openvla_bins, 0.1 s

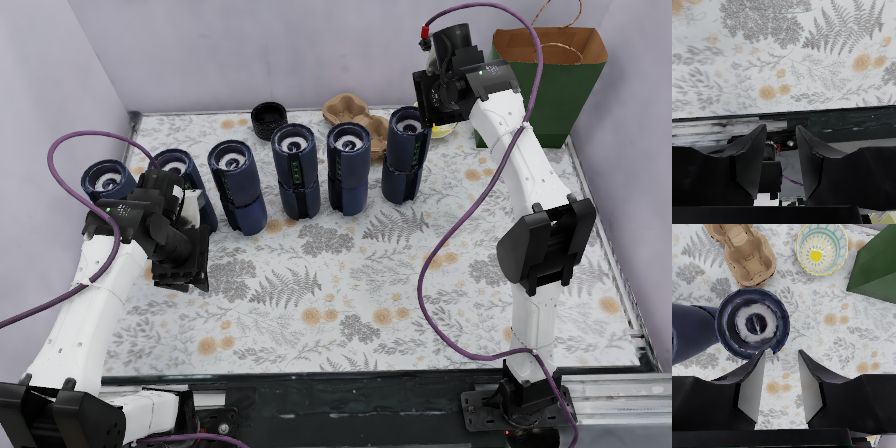R 189 -205 951, -10 -16 98, 97 -22 6, 35. L -244 103 850, 11 29 95, 99 -6 -10, 34. Camera 952, -3 -54 -84

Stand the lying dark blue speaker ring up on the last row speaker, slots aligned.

130 133 121 130 128 128 96 128 128 128 128 128 128 95
